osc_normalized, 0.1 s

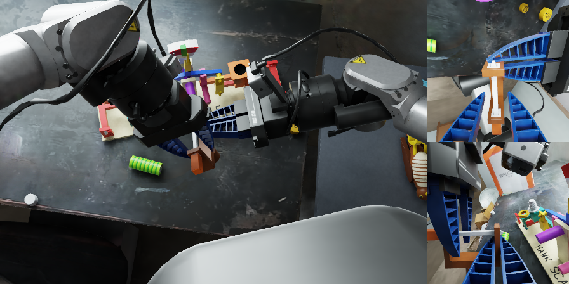R 369 -28 138, 8 98 -16, 91 -14 -38, 8. L 322 -14 167, -41 -37 -83, 3 -92 40, 35. Camera 126 7 869, 28 -7 -96, -23 -97 0

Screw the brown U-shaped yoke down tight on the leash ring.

[0.000, 0.000, 0.000, 0.000, 0.000, 0.000, 1.00, -0.007, -0.008, -0.010, -0.006, 0.003, -0.001, 0.29]
